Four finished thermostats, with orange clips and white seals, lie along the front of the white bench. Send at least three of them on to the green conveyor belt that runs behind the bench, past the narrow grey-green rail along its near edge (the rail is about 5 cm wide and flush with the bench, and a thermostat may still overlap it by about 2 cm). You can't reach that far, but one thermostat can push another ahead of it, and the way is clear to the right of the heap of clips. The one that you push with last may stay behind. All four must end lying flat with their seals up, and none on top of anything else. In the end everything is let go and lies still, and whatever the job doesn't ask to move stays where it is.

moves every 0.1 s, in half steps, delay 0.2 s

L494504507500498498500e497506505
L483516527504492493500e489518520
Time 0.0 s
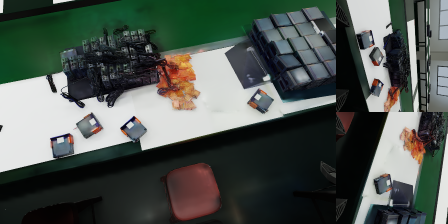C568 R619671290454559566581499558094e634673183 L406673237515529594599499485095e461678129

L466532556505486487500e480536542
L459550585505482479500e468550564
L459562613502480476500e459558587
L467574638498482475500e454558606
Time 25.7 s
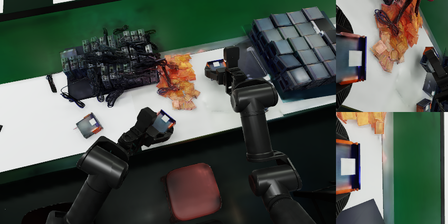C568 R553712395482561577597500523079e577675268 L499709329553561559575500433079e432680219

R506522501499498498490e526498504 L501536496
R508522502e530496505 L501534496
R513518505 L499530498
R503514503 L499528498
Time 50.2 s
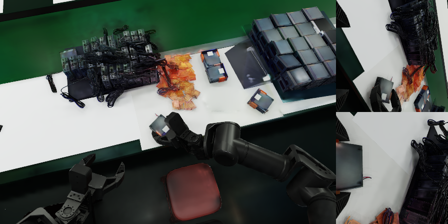C568 R491719328441561553567500574079e603675265 L452693291524556580596500472094e397631171

R502490500
R502478500
R500466502
R497462505
R497474505
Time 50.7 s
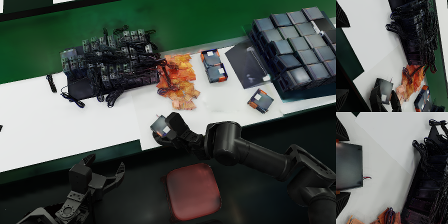C568 R492718328442562552567500574079e603675265 L452693291524556580596500472094e397631171

R497486503
R497492503
R497490503
R497490503
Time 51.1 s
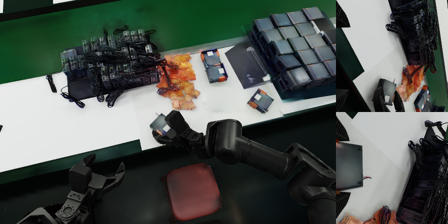C568 R492715328442562553567500574079e603674266 L452693291524556580596500472094e397631171

R497490503
R497494503
R498496501
hold
hold
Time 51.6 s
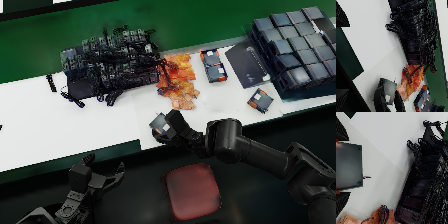C568 R492714328441561553567500574079e603674265 L452693291524556580596500472094e397631171

R502494509500502500490e499502498
R515484532503508503490e499506496
R535474562505514503490e500512490
R560472584505520503490e500518484
R585470602505528505490e501522480
R616478610503534505490e502524474
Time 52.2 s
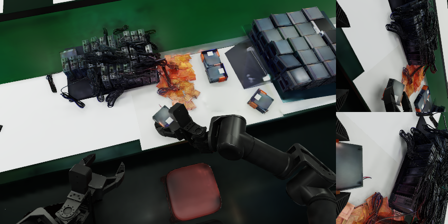C568 R498709340445558560573498568079e603676264 L452693291524556580596500472094e397631171

R643492606500536502490e503526470
R665506595498538500490e503526470
R675520579494540499490e505524468
R672534555490538500490e505522470
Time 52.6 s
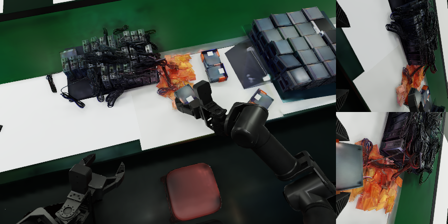C568 R526705362461555574588498548079e604680259 L452693291524556580596500472094e397631171

R654538535490534500490e505520472
R621536517490526500490e504516476
R571526505494514501490e501510486
R527514500498506501490e502504492
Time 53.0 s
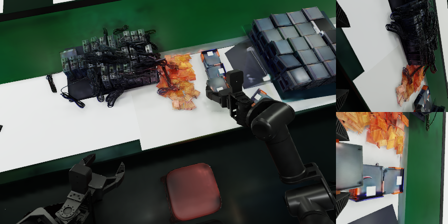C568 R557711371480560577597499526079e605684254 L452693291524556580596500472094e397631171

R503508497
R501506496
R501506496
R500504498
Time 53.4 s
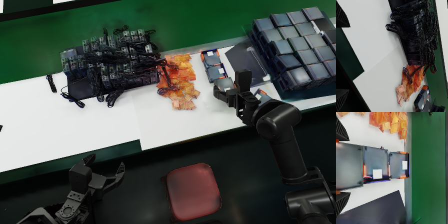C568 R560712371481561577597500523079e605685253 L452693291524556580596500472094e397631171

hold
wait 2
R500514502
R499526506
R497534505
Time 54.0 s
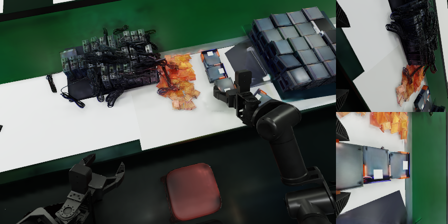C568 R561712371482561577597500523079e605685253 L452693291524556580596500472094e397631171

R497532503499498498490
R497528503
R495516513
R492506525
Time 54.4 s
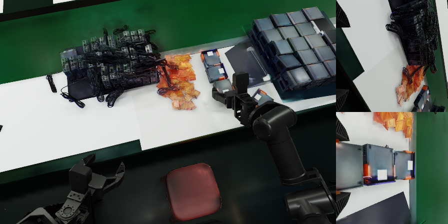C568 R560719372482561577597499524079e604684253 L452693291524556580596500472094e397631171

R491500529
R489502528
R491502529
R489502528
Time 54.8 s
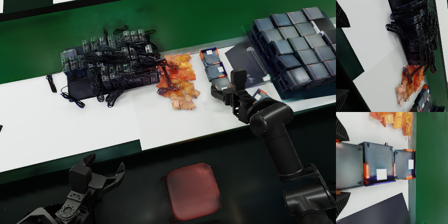C568 R559719377482561577597499524079e602683256 L452693291524556580596500472094e397631171

R489502528
R491502520
R493502519
R492502525
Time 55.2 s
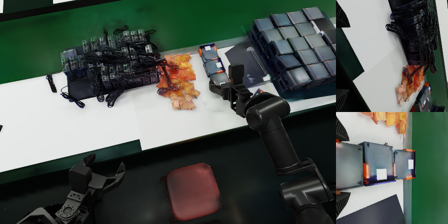C568 R558719383482561577597499524079e600680261 L452693291524556580596500472094e397631171

R489502528
R489502528
R490504526
R490504524
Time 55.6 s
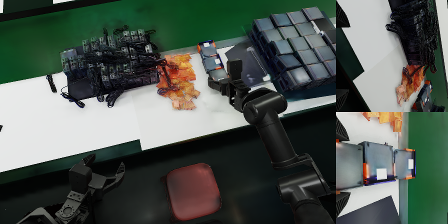C568 R557719388482561577597499524079e597677265 L452693291524556580596500472094e397631171

R491504520
R491504519
R493504513
R495504503498500500516
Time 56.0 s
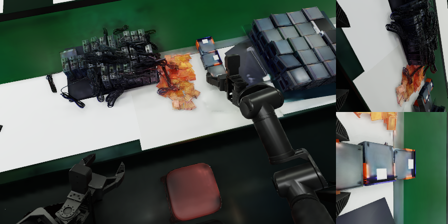C568 R556719393482561577597499524079e594674268 L452693291524556580596500472094e397631171

R496504499498500500516
R497492497498500500514
R498478500498500500508
R498468501
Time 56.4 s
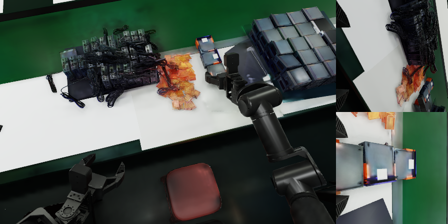C568 R555719393482562576597499523093e593673269 L452693291524556580596500472094e397631171

R500466502
R500468500
R500472502
R500484502
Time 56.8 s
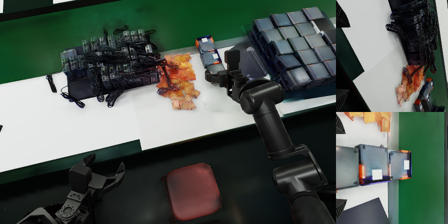C568 R555713393482562576597499524095e593672270 L452693291524556580596500472094e397631171

R500496500e510496502
Re510496500
hold
hold
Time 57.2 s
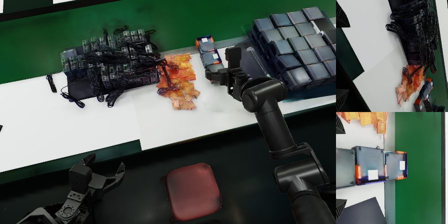C568 R555711394482562577597500523095e594671271 L452693291524556580596500472094e397631171

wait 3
R502496500502498500500e508498500
R511486507506492499500e527494498
R526472512513486499500e550488496
R537466509515478497500e572480492
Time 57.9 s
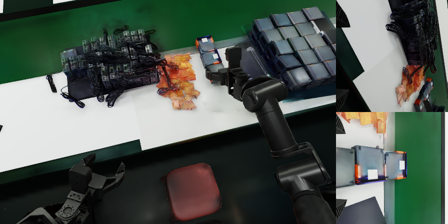C568 R555710394480560577597499526095e598669271 L452693291524556580596500472094e397631171

R544468496515472495500e590470486
R552480480512468493500e602462479
R559496459508464492500e606452470
R567510436502464492500e608444460
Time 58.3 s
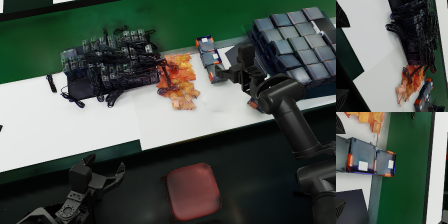C568 R564703394465552578590495544095e614663268 L452693291524556580596500472094e397631171

R575524417496464491500e602438452
R583536401489466493500e593436446
R589538394487472495500e581436443
R587532395486478497500e569438444
